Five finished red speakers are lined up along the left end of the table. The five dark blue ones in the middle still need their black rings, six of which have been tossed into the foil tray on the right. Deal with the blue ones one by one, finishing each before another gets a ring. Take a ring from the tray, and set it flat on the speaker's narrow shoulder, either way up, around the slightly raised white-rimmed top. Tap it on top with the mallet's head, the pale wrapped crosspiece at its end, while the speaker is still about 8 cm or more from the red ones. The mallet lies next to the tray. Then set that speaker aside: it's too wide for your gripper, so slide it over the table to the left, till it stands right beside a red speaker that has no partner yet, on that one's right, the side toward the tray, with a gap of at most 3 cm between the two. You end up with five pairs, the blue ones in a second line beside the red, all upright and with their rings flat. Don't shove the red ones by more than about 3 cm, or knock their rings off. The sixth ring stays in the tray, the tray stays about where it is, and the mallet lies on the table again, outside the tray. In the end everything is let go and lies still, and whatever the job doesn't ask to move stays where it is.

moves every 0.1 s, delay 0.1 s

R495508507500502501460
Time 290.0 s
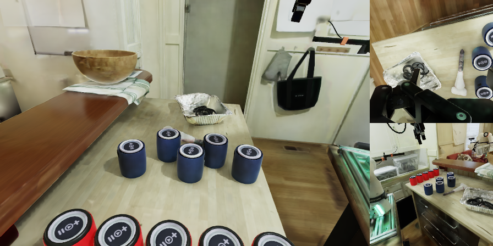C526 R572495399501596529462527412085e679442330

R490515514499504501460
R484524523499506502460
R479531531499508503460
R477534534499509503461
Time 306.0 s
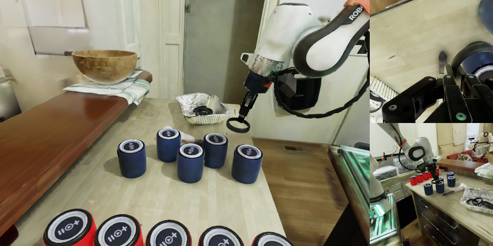C526 R549572400484598515455506411007e640436351

R513499460498502499494
R512500463498502499494
R510498471
R508499477
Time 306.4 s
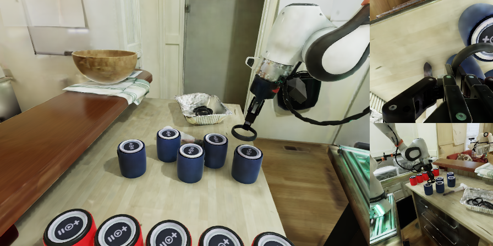C526 R552574390485598512455504411007e642436348

R507500483499502499494
R506501485
R504502487
R503502488
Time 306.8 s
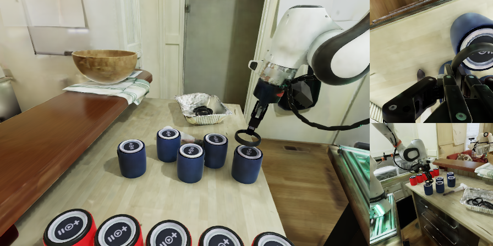C526 R553575386486598511455504411007e643436347

R502502488
R502503488499502501494
R501502490
R501501492
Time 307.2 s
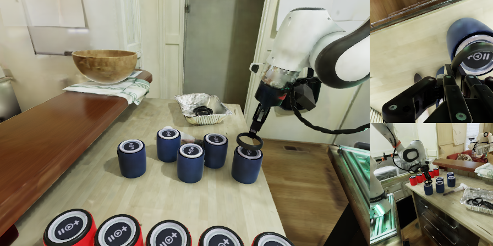C526 R554576383486599510455503411007e643436346

R500499495
R499499496
R499498496
R499498496
R499498497
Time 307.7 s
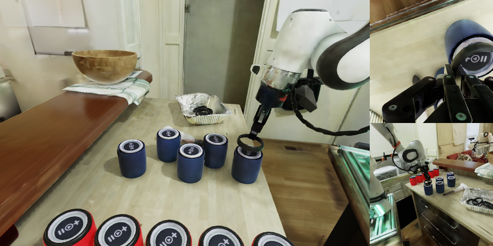C526 R554577383486599510455503411007e643436346

R500498498
hold
hold
hold
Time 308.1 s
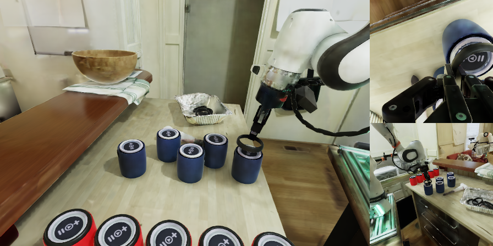C526 R553577382486599510454502411007e643436346

hold
hold
hold
hold
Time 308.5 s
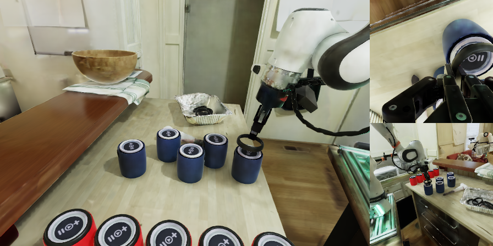C526 R554576382486598510454502411007e644436346

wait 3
R501505500501500499494
R501508500
R501510500502500498494
R500512500
